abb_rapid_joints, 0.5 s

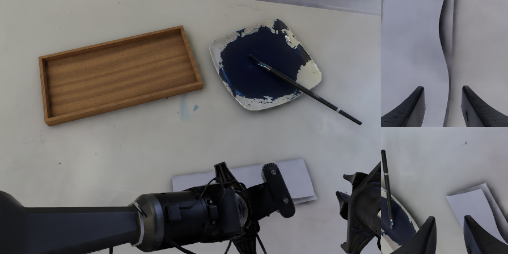R joints -4 55 -28 0 35 103, 231 -282 133, 52 3 -86, -85 19 -50, 25. L joints -73 111 -77 7 39 -9, 175 -112 72, 18 -26 -95, -91 -42 -5, 34. Camera 81 -29 644, 40 6 -92, 16 -99 0
T_ROB_R: MoveAbsJ [-4.3,55.3,-28.5,0.2,35.3,103.2], vmax, fine, tool0;
T_ROB_R: g_MoveTo 25.2;
T_ROB_L: MoveAbsJ [-73.0,111.1,-76.5,7.0,39.0,-8.9], vmax, fine, tool0;
T_ROB_L: g_MoveTo 34.1;

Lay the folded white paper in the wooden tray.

T_ROB_R: MoveAbsJ [-5.5,55.4,-29.4,0.6,36.2,103.5], vmax, fine, tool0;
T_ROB_R: g_MoveTo 25.9;
T_ROB_L: MoveAbsJ [-72.8,110.9,-78.3,6.0,39.9,-6.5], vmax, fine, tool0;
T_ROB_L: g_MoveTo 33.1;
